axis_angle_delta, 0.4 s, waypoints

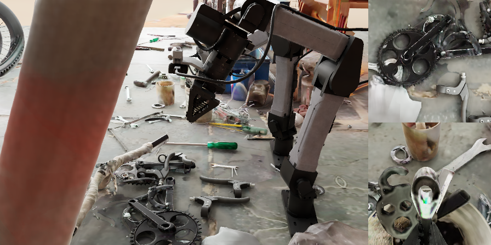R 317 -505 183, 52 -63 -58, -77 -64 1, 5. L 275 218 314, 47 2 -88, 2 -100 -1, 94. Camera 206 1013 612, 10 -92 -38, -99 -11 0

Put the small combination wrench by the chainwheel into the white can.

right position: 0.5 -0.3 1.7; rotation: -0.71 -0.70 0.04 4.0; gripper: 0.0
left position: 0.0 0.0 0.0; rotation: -0.43 -0.45 -0.78 0.1
